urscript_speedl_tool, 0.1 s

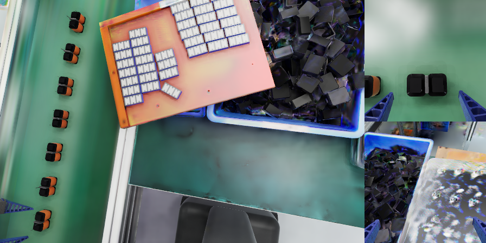R 375 371 90, -11 56 82, 99 2 12, 103. L -547 642 -218, 56 82 -8, -14 0 -99, 76. Camera 700, -17 98 9, 99 17 0

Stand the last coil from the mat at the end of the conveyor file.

speedl(in_tool([0.000, 0.000, 0.000, 0.00, 0.00, 0.00]), a=5) # right
rq_move(0) # right
speedl(in_tool([0.013, -0.002, -0.044, 0.00, 0.00, 0.00]), a=5) # left
rq_move(66) # left
